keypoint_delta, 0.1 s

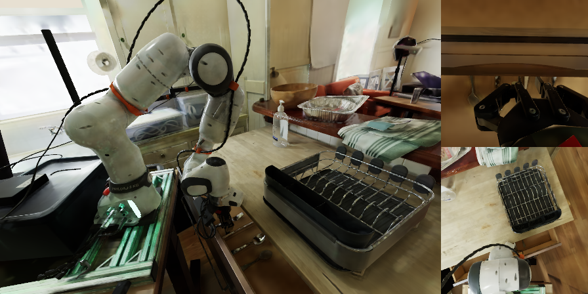R -52 661 546, 0 100 0, -44 0 90, 34. Camera 497, -5 44 90, 99 11 0

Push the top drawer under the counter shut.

R500495499502500497498500505
